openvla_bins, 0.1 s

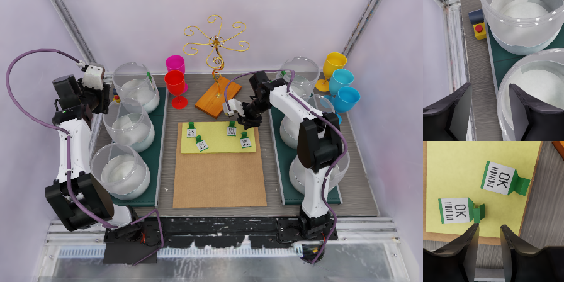R 132 -68 1026, -51 42 75, -17 -91 38, 27. L -388 -146 904, 2 -50 87, 97 21 10, 41. Camera 955, -2 -49 -87

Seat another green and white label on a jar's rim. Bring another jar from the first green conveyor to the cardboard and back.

128 128 128 128 127 128 73 128 128 128 128 128 128 117
